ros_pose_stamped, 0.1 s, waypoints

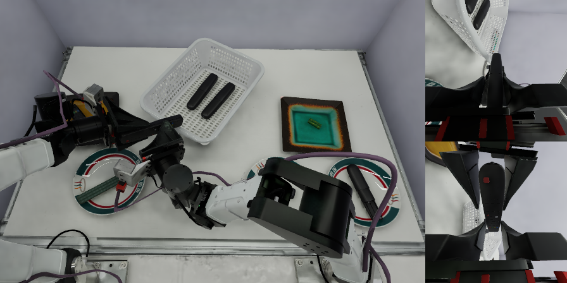R 330 120 149, 87 49 0, 13 -22 97, 35. L 332 173 155, 45 -84 -31, 15 -27 95, 46. Camera 1 5 707, 47 -1 -88, -2 -100 1
right_pose: {position: {x: 0.3302, y: 0.1199, z: 0.1490}, orientation: {x: 0.432, y: 0.562, z: 0.650, w: 0.275}}
right_gripper: {position: 0.0348}
left_pose: {position: {x: 0.3323, y: 0.1730, z: 0.1554}, orientation: {x: 0.783, y: 0.200, z: 0.143, w: 0.572}}
left_gripper: {position: 0.0462}

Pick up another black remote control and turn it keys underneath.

right_pose: {position: {x: 0.3305, y: 0.1198, z: 0.1522}, orientation: {x: 0.431, y: 0.558, z: 0.654, w: 0.274}}
right_gripper: {position: 0.0000}
left_pose: {position: {x: 0.3155, y: 0.1605, z: 0.1623}, orientation: {x: 0.780, y: 0.174, z: 0.122, w: 0.589}}
left_gripper: {position: 0.0460}
